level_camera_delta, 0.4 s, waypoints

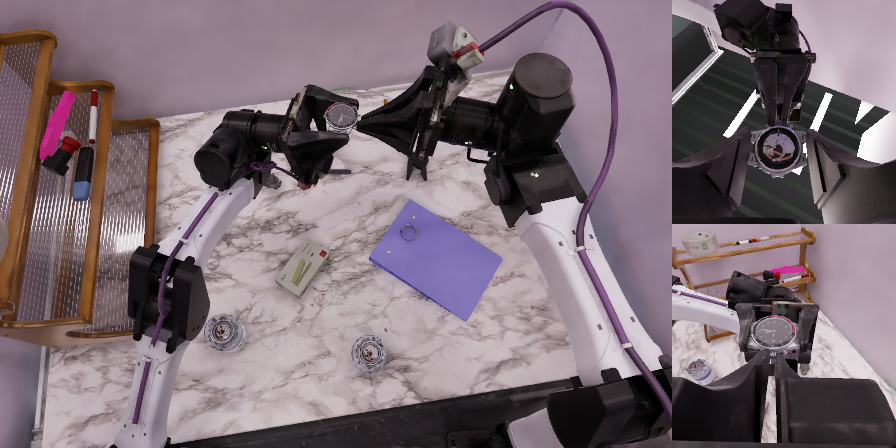R 36 492 354, -97 -1 25, 25 4 97, 5. L 6 511 361, 95 -20 -25, 26 4 96, 50. Camera 891, -1 92 39, 100 1 0

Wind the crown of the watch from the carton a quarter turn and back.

R500502496540502488495 L500500500499501501458
